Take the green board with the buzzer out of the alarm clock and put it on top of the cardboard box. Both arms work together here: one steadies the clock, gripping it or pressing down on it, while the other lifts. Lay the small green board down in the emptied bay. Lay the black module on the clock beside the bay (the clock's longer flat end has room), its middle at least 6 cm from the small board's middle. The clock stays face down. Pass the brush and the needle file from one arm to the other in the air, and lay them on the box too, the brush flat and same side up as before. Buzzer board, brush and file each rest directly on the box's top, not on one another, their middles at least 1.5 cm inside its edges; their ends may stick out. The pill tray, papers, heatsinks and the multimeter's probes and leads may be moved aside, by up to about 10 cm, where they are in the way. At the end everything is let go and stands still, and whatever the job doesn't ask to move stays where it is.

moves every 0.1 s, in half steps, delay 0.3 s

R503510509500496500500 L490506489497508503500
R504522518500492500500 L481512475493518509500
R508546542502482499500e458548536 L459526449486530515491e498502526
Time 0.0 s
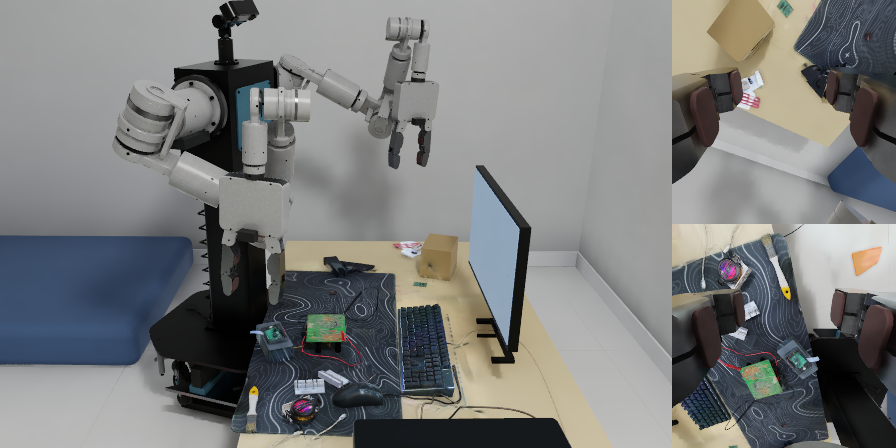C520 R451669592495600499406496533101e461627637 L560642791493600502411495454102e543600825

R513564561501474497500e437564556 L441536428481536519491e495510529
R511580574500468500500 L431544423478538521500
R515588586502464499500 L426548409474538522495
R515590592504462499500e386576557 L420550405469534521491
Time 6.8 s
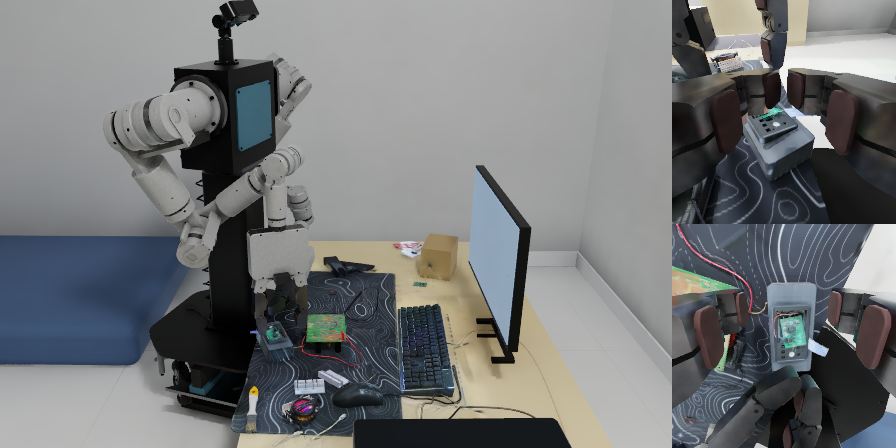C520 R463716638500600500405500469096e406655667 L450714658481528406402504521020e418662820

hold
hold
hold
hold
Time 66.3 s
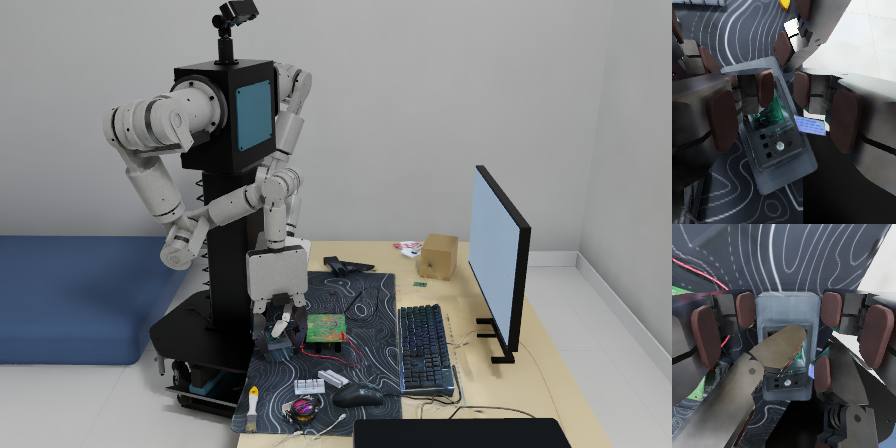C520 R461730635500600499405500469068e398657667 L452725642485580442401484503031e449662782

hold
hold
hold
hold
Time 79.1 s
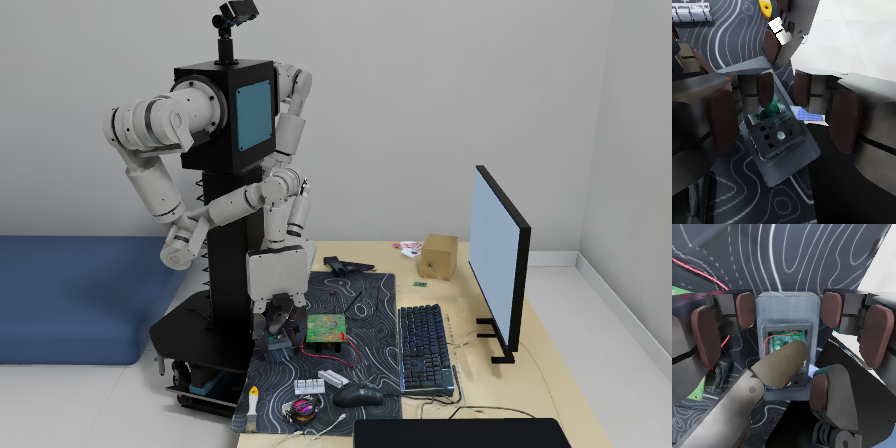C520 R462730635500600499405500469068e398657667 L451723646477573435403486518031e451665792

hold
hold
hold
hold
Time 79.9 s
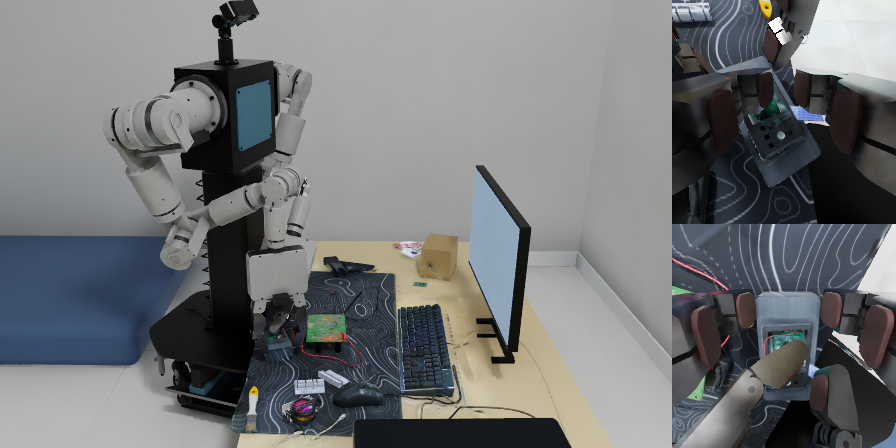C520 R462730635500600499405500469068e398657667 L451723646477573435403486518032e451665792

hold
hold
hold
hold
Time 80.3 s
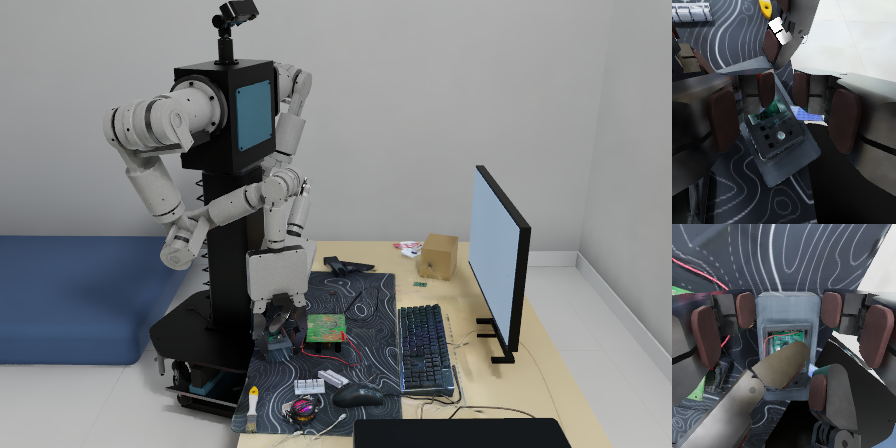C520 R462730635500600499405500469068e398657667 L451723646477573435403486518032e451665792

hold
hold
hold
hold
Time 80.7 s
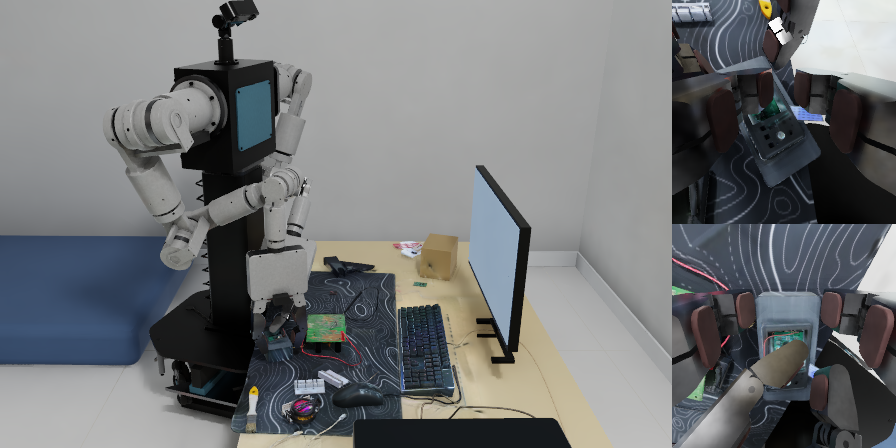C520 R462730635500600499405500469068e398657667 L451723646477573435403486518033e451665792

hold
hold
hold
hold
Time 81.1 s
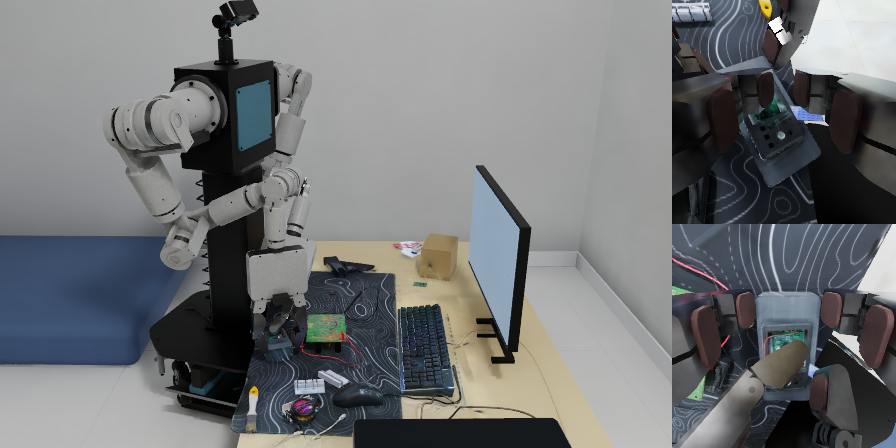C520 R462730635500600499405500469068e398657667 L451723646477573435403486518031e451665792

hold
hold
hold
hold
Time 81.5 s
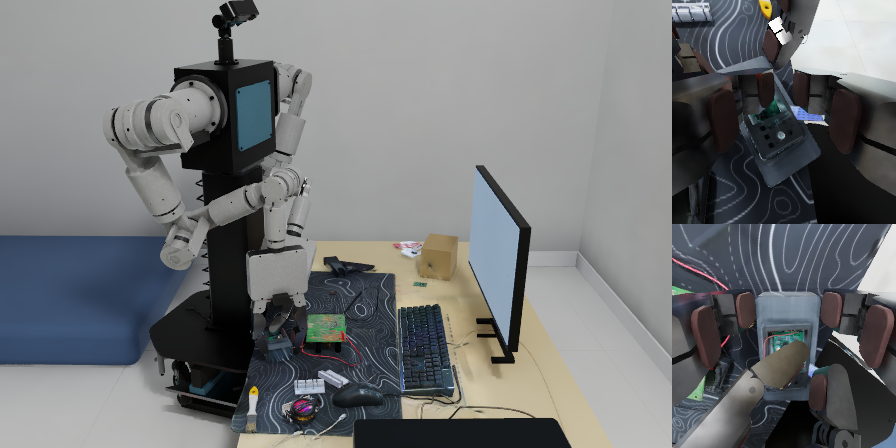C520 R462730635500600499405500469068e398657667 L451723646477573435403486518032e451665792

hold
hold
hold
hold
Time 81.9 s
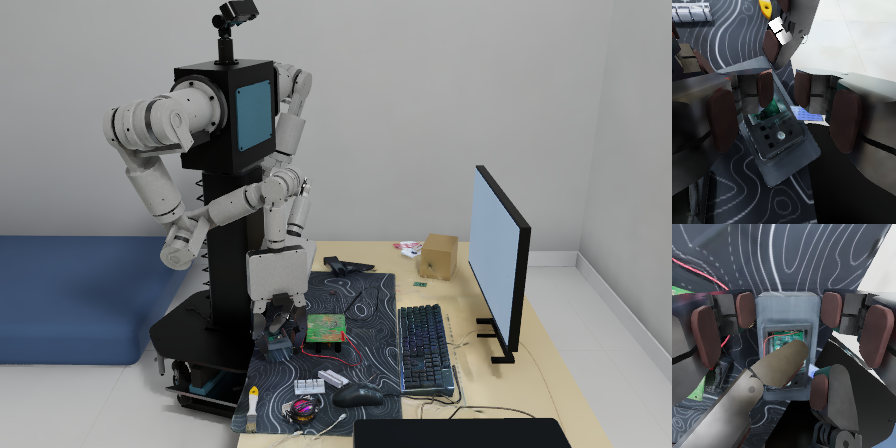C520 R462730635500600499405500469068e398657667 L451723646477573435403486518032e451665792

hold
hold
hold
hold
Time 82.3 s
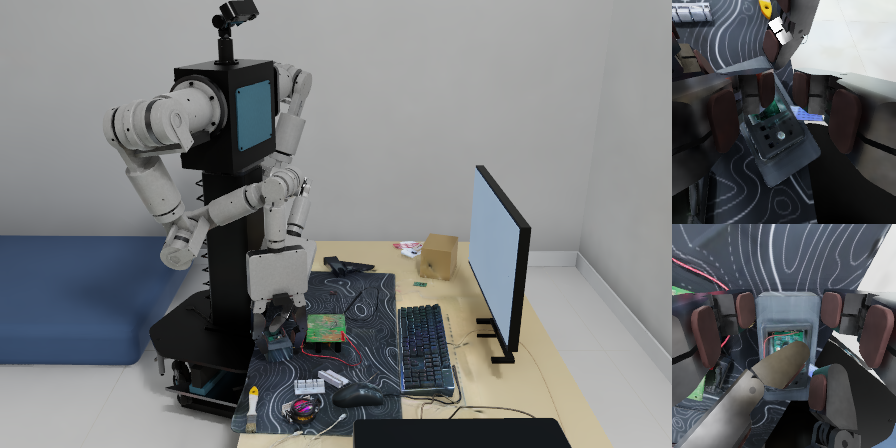C520 R462730635500600499405500469068e398657667 L451723646477573435403486518032e451665792

hold
hold
hold
hold
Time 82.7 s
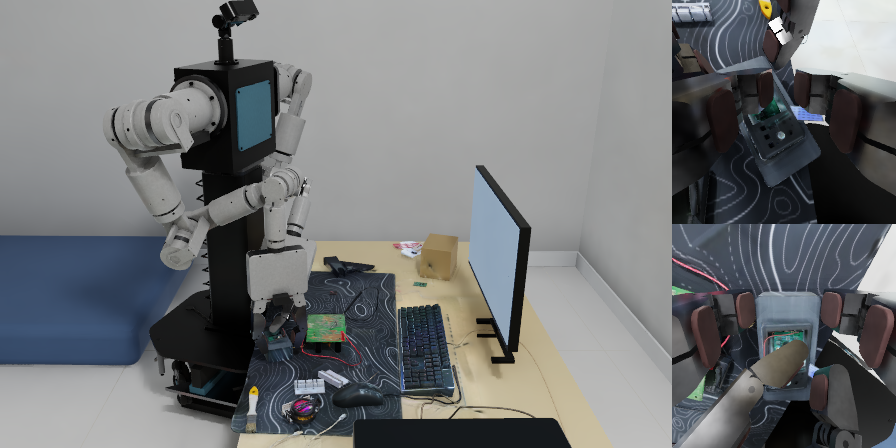C520 R462730635500600499405500469068e398657667 L451723646477573435403486518033e451665792

hold
hold
hold
hold
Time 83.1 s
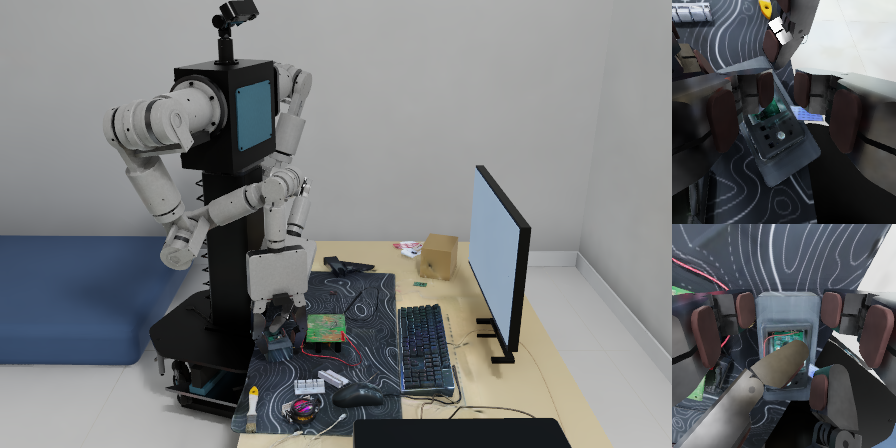C520 R462730635500600499405500469068e398657667 L451723646477573435403486518031e451665792

hold
hold
hold
hold
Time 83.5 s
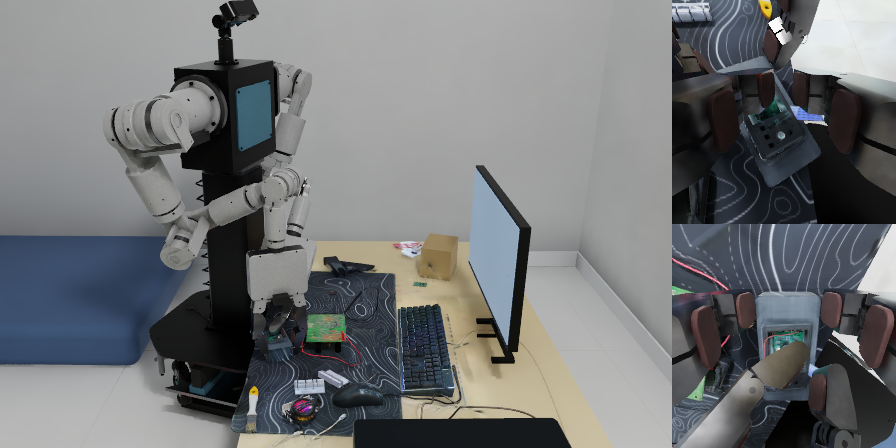C520 R462730635500600499405500469068e398657667 L451723646477573435403486518032e451665792

hold
hold
hold
hold
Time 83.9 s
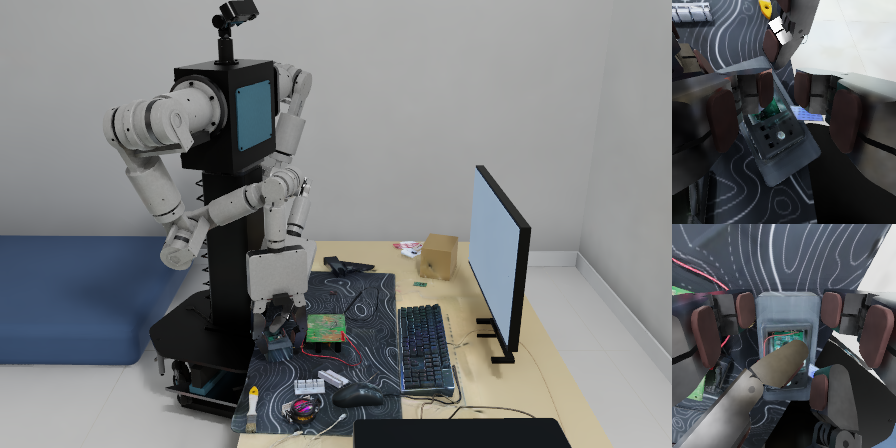C520 R462730635500600499405500469068e398657667 L451723646477573435403486518032e451665792

hold
hold
hold
hold
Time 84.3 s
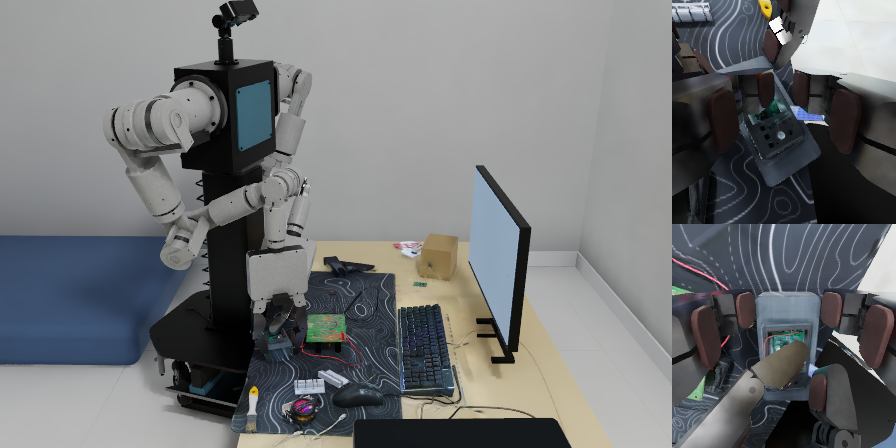C520 R462730635500600499405500469068e398657667 L451723646477573435403486518032e451665792

hold
hold
hold
hold
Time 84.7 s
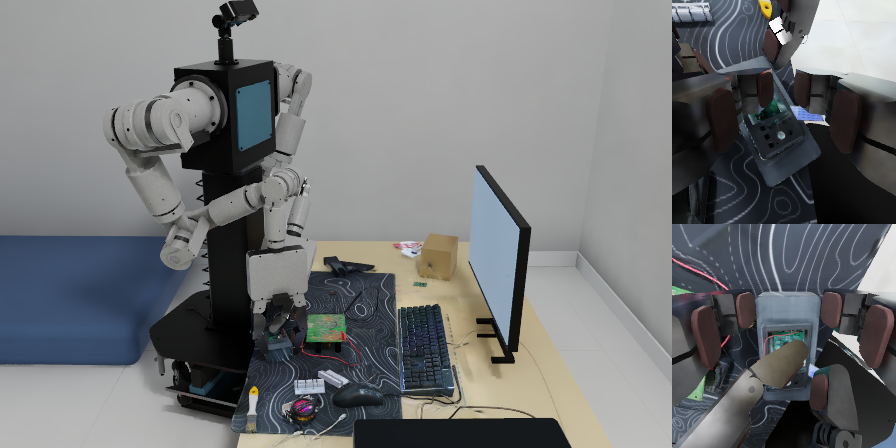C520 R462730635500600499405500469068e398657667 L451723646477573435403486518033e451665792

hold
hold
hold
hold
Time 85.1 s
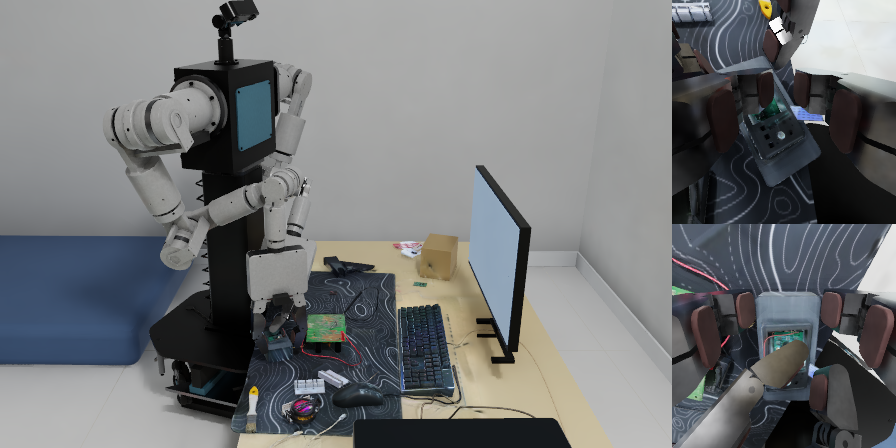C520 R462730635500600499405500469068e398657667 L451723646477573435403486518031e451665792

hold
L497496503502502499500
L494494508506504498500
L491490512508504499500
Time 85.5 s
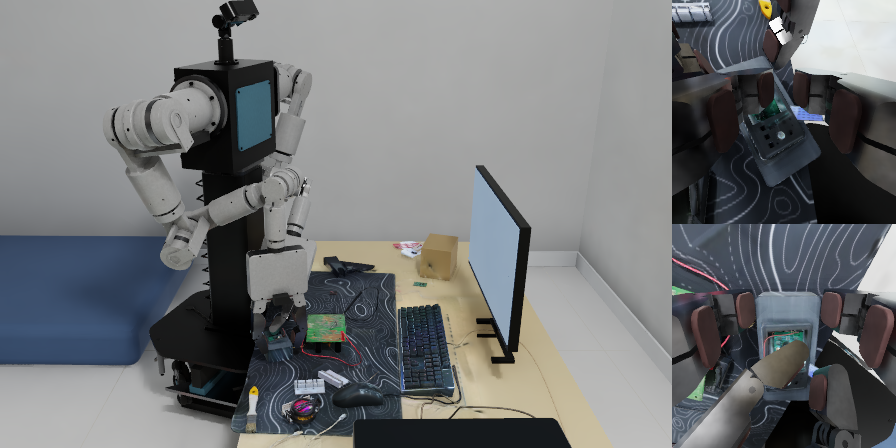C520 R462730635500600499405500469068e398657667 L451723646478573435403486518032e451665792

L491488510511502500500
L493490509508502499500
L493492509
L492500513
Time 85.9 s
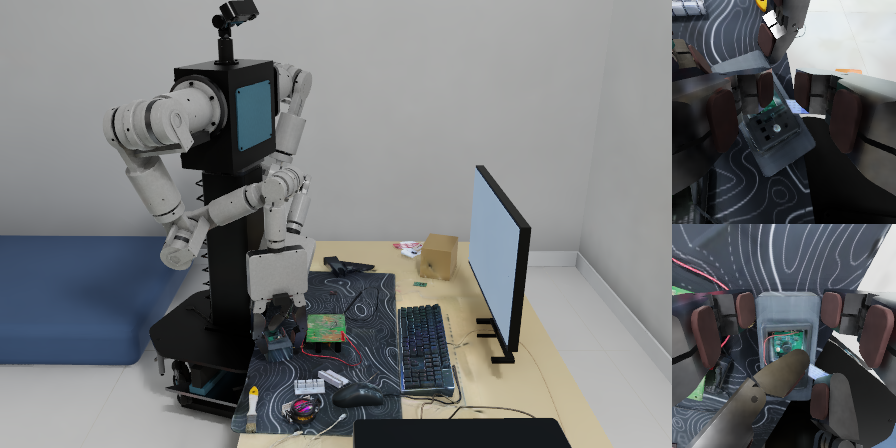C520 R462730635500600499405500469068e398657667 L449722648476576439403485519032e452665790

L490504514
L492506513
L491504512
L496502506e487500498
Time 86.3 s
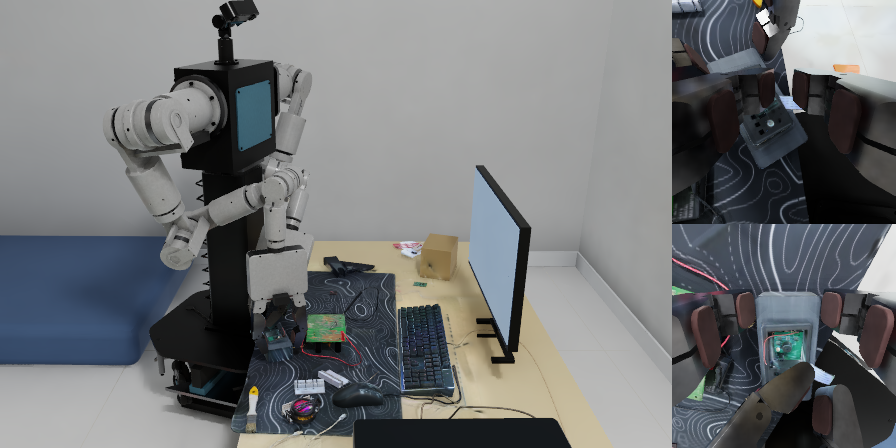C520 R462730635500600499405500469068e398657667 L448721650476577441403485520031e452664789

L499502503e490498495
hold
hold
hold
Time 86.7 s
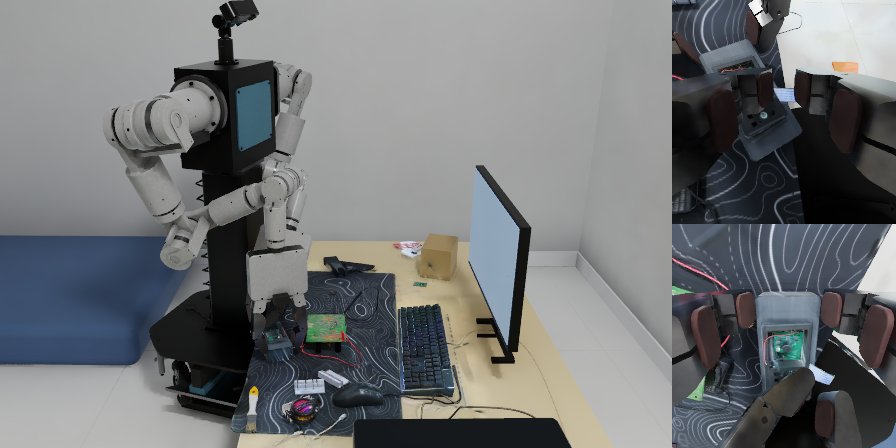C520 R462730635500600499405500469068e398657667 L447722652476577441403485520033e450665790

hold
hold
hold
hold
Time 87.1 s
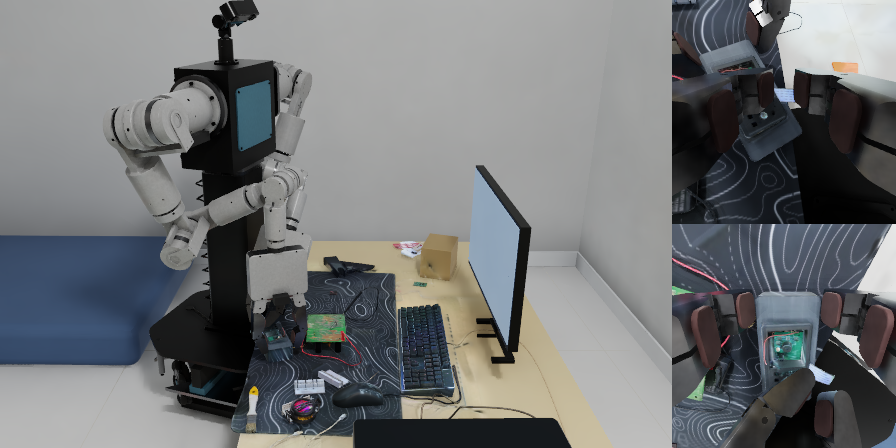C520 R462730635500600499405500469068e398657667 L447722652476577441403485520031e450665790

hold
hold
hold
hold
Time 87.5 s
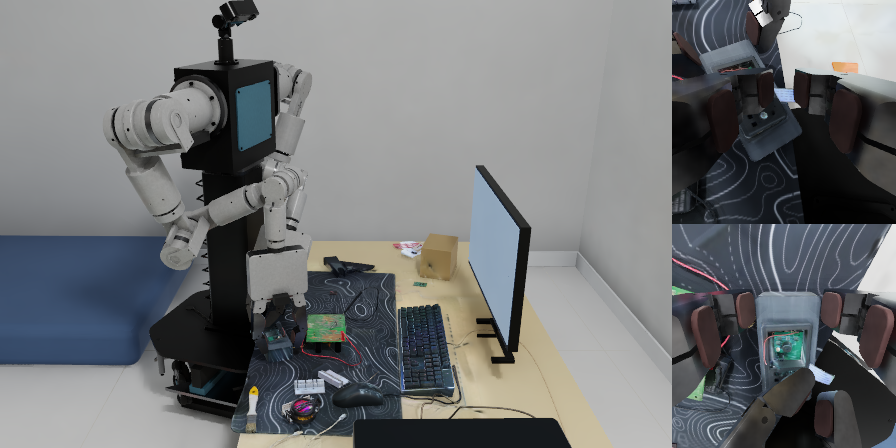C520 R462730635500600499405500469068e398657667 L447722652476577441403485520033e450665790

hold
L500502500
L500504500
L500504500
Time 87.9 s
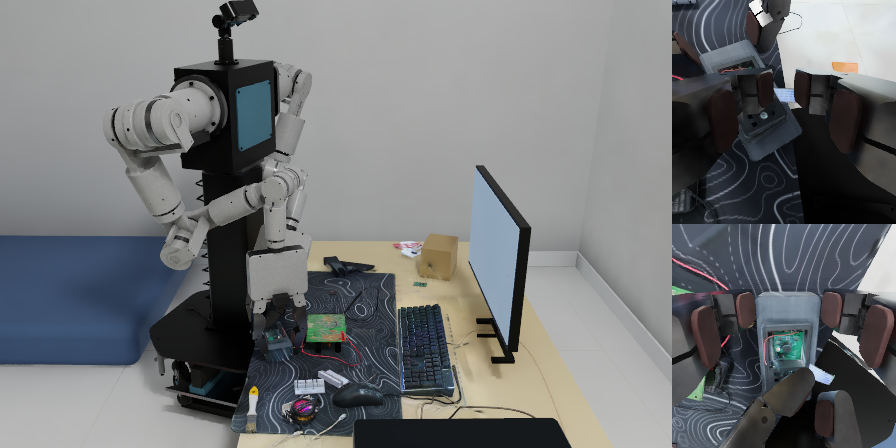C520 R462730635500600499405500469068e398657667 L447722652476577441403485520031e450665790

L500506500
L500506500
L500506500
L500506500
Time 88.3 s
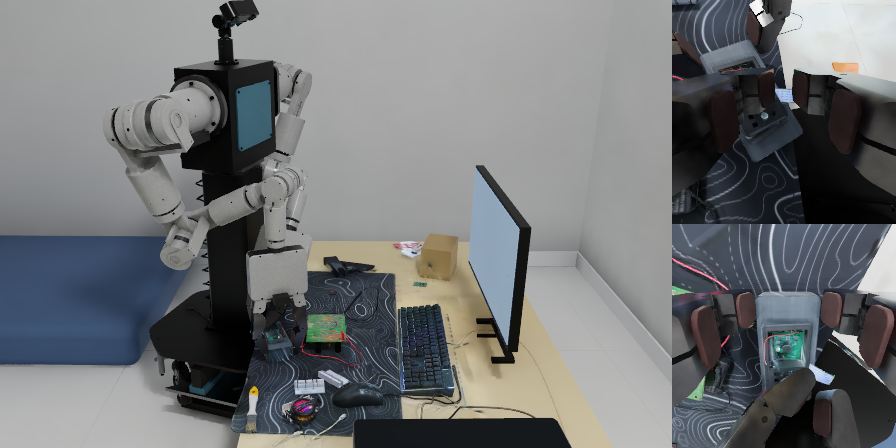C520 R462730635500600499405500469068e398657667 L447722652476577441403485519031e450665790

L500506500e492498494
Le492498494
hold
hold
